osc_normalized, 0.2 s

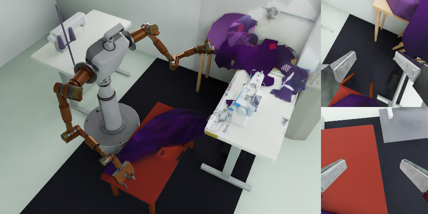R 631 -443 -187, 53 -2 -85, -2 -100 1, 84. L 466 862 98, -25 41 -88, 85 53 0, 61. Base. Head 0 34. Camera 1360 -1059 1763, -38 53 -76, 81 59 0

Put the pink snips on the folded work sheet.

[0.000, 0.000, 0.000, 0.000, 0.000, 0.000, -0.99, 0.000, 0.000, 0.000, 0.000, 0.000, 0.000, -0.42, 0.059, -0.002, -0.027, 0.000, 0.000]
